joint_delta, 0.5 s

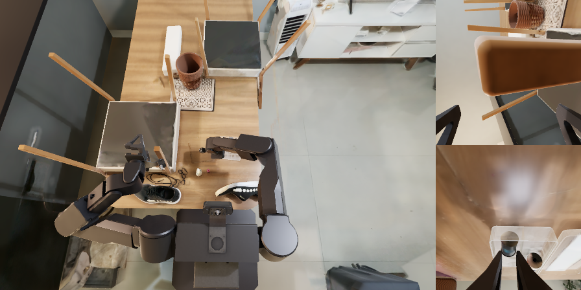R joints -74 2 119 -63 -76 16 78, 434 -31 31, -3 -38 -92, 100 -8 0, 14. L joints 33 -72 0 140 41 -41 -76, 342 299 450, 94 0 -34, -34 0 -94, 99. Camera 50 6 1293, 33 -1 -94, 1 -100 1

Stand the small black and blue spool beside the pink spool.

R506497504508504505493503
